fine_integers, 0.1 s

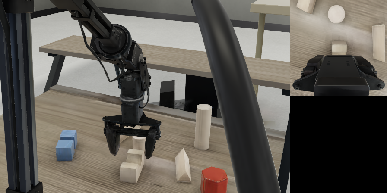R 285 44 50, 1 0 -100, 28 -96 1, 51. Camera -190 -231 378, 82 43 -39, 46 -89 0
28454,4366,4959,31039,4437,195,5108

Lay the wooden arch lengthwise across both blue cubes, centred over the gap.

28337,4367,3320,31059,4302,21,5150
